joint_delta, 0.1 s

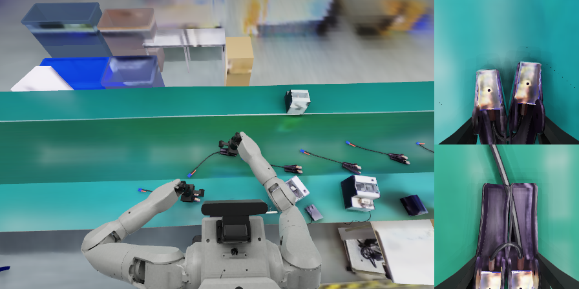R joints -39 -16 40 64 38 -31 78, 681 -62 16, 5 25 -97, 99 -12 2, 51. L joints 16 60 -50 -118 -17 38 65, 370 200 27, 0 -20 -98, -99 12 -2, 54. Camera 33 45 1290, 49 -1 -87, -3 -100 0

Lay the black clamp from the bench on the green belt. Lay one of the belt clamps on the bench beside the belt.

R498503500497500500500483 L502497498504500496505480
